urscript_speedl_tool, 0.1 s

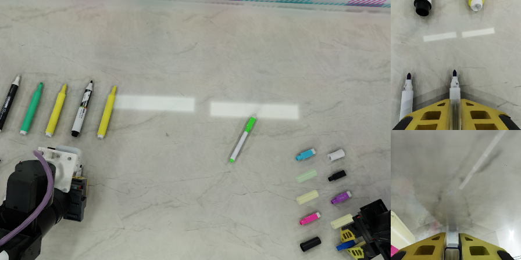R 292 739 48, -38 91 -17, 39 -1 -92, 10. L -237 741 167, 11 80 59, 98 0 -18, 8. Camera 755, 0 94 35, 100 0 0

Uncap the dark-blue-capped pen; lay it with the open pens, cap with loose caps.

speedl(in_tool([0.000, 0.000, 0.000, 0.00, 0.00, 0.03]), a=5) # right
rq_move(198) # right
speedl(in_tool([0.000, 0.000, 0.000, 0.00, 0.00, 0.00]), a=5) # left
rq_move(192) # left
